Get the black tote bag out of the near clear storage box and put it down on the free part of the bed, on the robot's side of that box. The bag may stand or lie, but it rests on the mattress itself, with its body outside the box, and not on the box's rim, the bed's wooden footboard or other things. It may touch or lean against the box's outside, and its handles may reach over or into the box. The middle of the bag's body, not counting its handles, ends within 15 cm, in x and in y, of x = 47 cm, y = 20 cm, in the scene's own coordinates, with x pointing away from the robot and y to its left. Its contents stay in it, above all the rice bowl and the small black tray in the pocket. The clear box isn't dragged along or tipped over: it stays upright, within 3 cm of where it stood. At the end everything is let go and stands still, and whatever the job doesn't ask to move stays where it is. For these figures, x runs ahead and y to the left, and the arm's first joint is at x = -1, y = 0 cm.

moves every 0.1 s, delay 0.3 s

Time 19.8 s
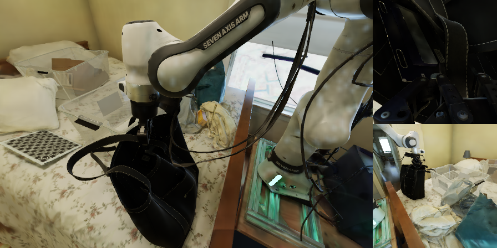C539 R475605341497599490506490401029e588494350

R504502500
R504502500
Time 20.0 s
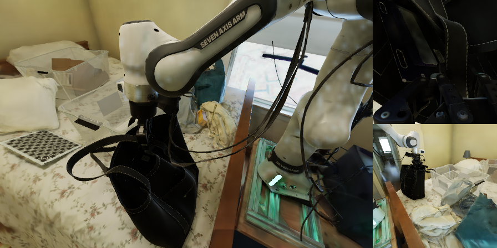C539 R474605341498599490506490401029e587495351

R504502500
R504502500500500500524
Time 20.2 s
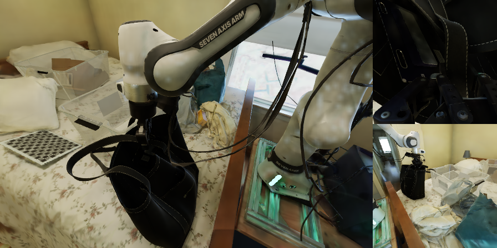C539 R474605341498599490506490401029e587495351

R504502500500500500524
R504502500500500500524
R502501501500500500517
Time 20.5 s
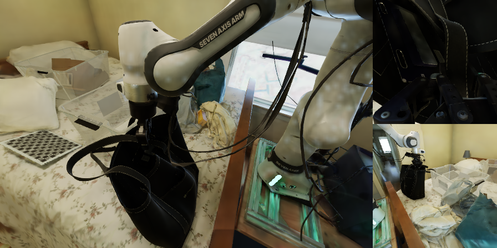C539 R474605341498599490506490401029e587495351

R501500501500500501509
hold
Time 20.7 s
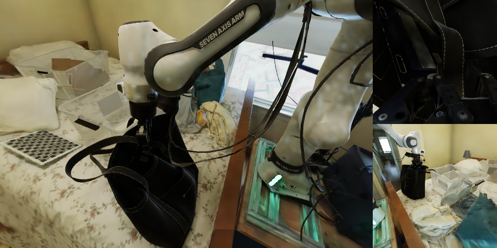C539 R475605340499599490506490401040e587495351

R499498502
R499498501
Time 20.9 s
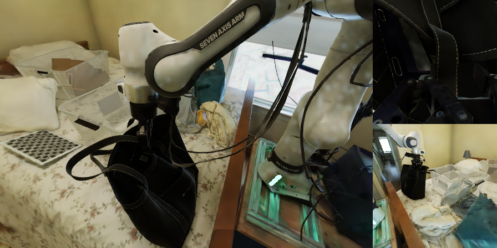C539 R476606340500599490506490401053e587495351

R499498501
hold
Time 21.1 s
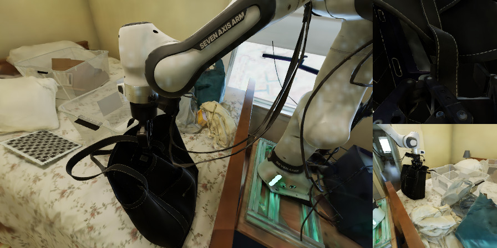C539 R476606340500599490506490401053e587495351

hold
hold
R498493500
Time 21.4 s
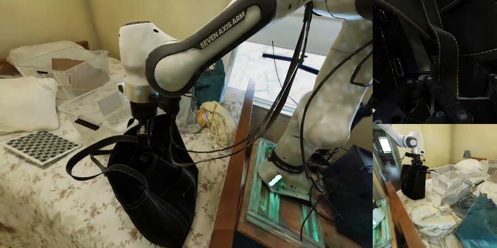C539 R476605341499600490506490401053e587495351

R499486501
R499473502
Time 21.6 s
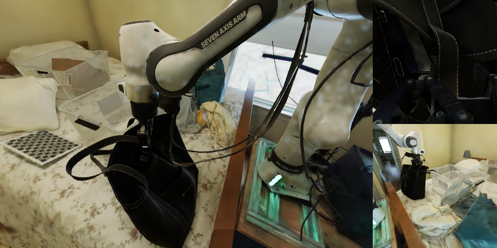C539 R476605341499600490506490401053e588495351

R500462503
R501449503
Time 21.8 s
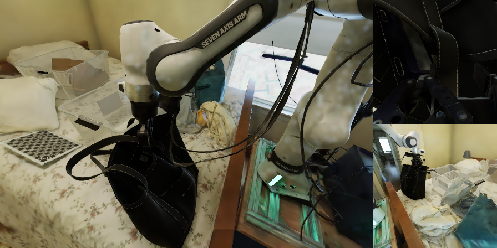C539 R476604341498600491506491401053e589494350

R502439504
R501452503499498498500
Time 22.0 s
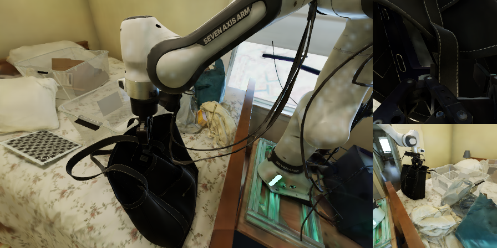C539 R475601342497600491505491401053e590494349

R501470501499498497500
R501487500498498497500
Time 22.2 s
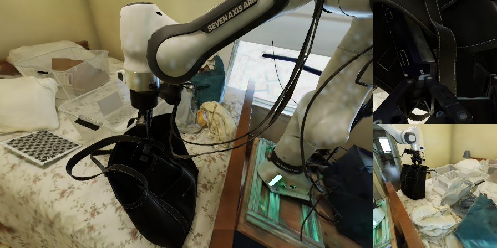C539 R475595342496600491505491400053e593493348

R500497499498498497500
R500499499498498497500
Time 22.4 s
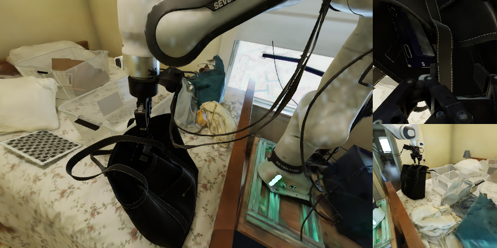C539 R476586343496600492505492400053e595492347

R500499499498498497500
R498499499498499497500
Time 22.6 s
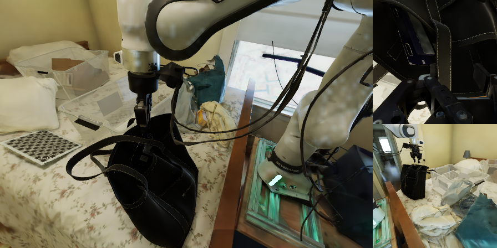C539 R476586343496600492505493400053e596492347

R496499499
R496500498
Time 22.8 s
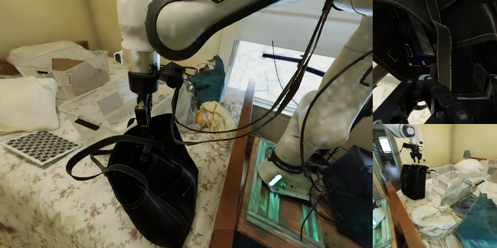C539 R476586343497600492505492400053e596492347

R497501498
R499501498
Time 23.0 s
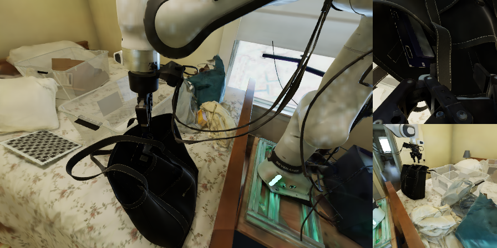C539 R476585343498600491506491401053e595492347

hold
hold
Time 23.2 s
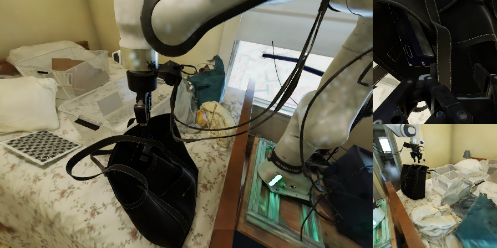C539 R476585343499600490506491401053e594493348

hold
hold
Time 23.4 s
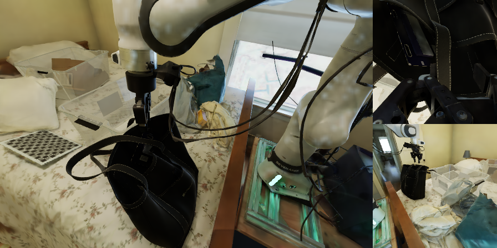C539 R475586343499600490506490401053e594493348

hold
hold
